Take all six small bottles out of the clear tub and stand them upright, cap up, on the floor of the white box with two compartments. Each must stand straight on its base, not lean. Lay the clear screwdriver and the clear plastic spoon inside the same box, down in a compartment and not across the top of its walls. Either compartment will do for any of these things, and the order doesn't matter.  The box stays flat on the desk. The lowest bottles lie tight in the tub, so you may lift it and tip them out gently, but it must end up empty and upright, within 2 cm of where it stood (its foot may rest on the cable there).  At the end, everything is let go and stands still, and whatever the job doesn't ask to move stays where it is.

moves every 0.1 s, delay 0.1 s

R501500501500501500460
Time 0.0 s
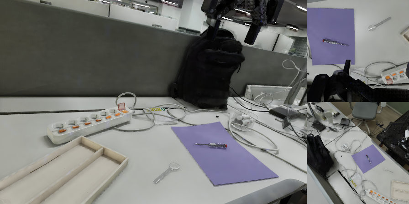C521 R541500346503598520405508471088e599420228

R502500502500502500460
R506502508499508501460
R511503514499514502461
R520514525498524503471
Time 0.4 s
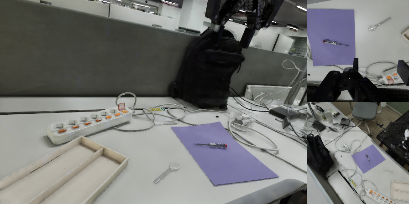C521 R542500346503598519404508474061e598420229

R526524535498532504481
R531542545497540505490
R534557550496546505500
R535570553495549506500
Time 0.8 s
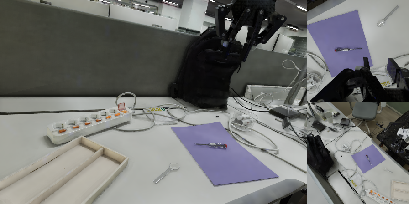C521 R551507355505598517400504506037e590416236

R535578554495550506500
R534580554495550506500
R533580556495551506500
R533578559495551506500
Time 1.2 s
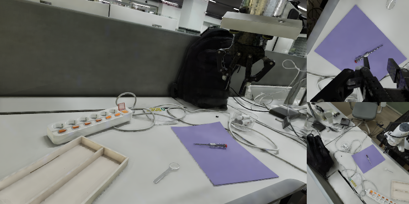C521 R564529368506599510416499555036e580408260

R533579561495550506500
R531580559495547506500
R530580557496544505500
R526575549497536504500
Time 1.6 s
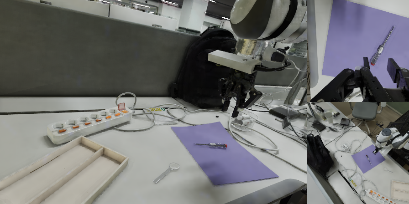C521 R573549380503600504449498586036e580409288

R522570541497529503500
R514556530499519501500
R509543523500512500500
R504526516500507500500
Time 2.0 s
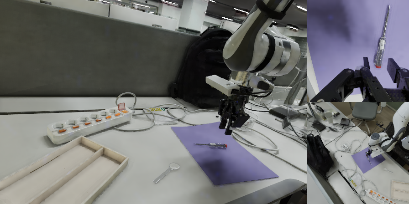C521 R580571391499600499480501598036e584419315

R502513512501504499500
R502504510
R502500508
R502499507
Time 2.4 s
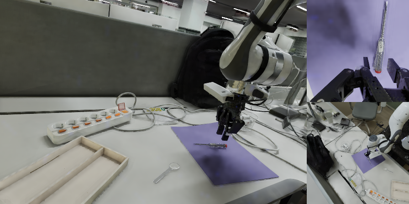C521 R580577393498600498484501599036e585423320

R502499506
R502499505
R501500503
hold
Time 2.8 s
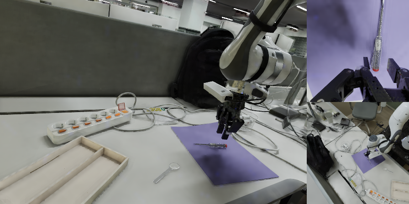C521 R581576394499600500485500599036e585423320

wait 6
R500501501
R499503501
R498509503
R497515504
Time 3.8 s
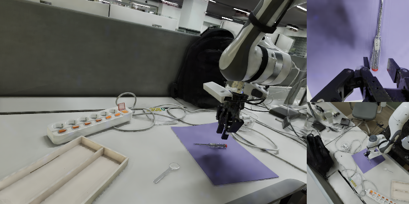C521 R581577394500600500485500599036e584424321

R497518504
R497519504500501500500
R498518504
R499517503
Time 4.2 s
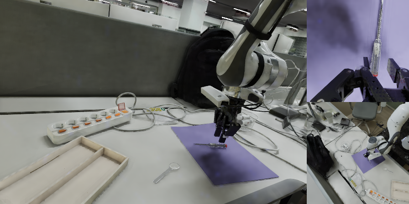C521 R580582395500600500485500599036e584427324

R500512502
R500510502
R500509501
R500509501
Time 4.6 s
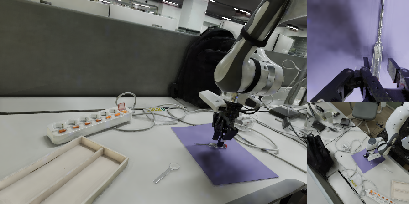C521 R580586395500600500486500599036e584429327

R500507501
R500506501
R500506501
R500505501
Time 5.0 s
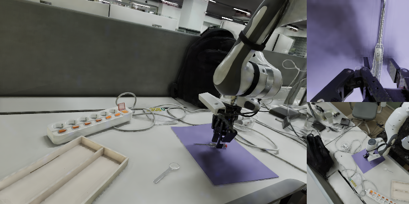C521 R580588396500600500486500599036e584431329

R500504500
R500503500
R500502500
hold
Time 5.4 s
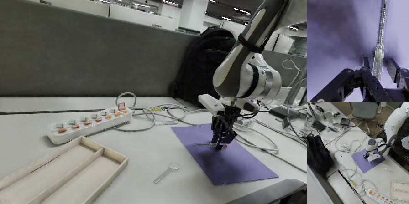C521 R580589396500600500486500599036e584432330

hold
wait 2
R500500500500500500464
R500500500500500500464
R500500500500500500468
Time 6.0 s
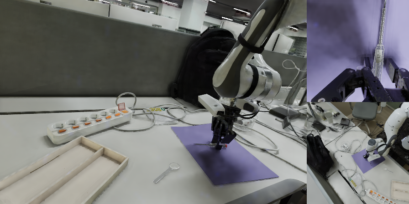C521 R580589396500600500486500599033e584432330

R500500500500500500477
R500500500500500500486
R500500500500500500486
R500500500500500500486
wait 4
R500498500
R500496500
R500484500
R500473500
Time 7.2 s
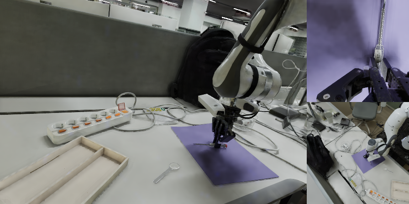C521 R580589396500600500486500599014e584432330

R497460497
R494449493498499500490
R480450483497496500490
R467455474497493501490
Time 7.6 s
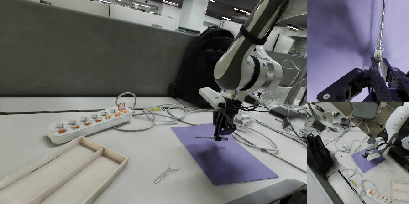C521 R579582399500600502485498599014e583428326

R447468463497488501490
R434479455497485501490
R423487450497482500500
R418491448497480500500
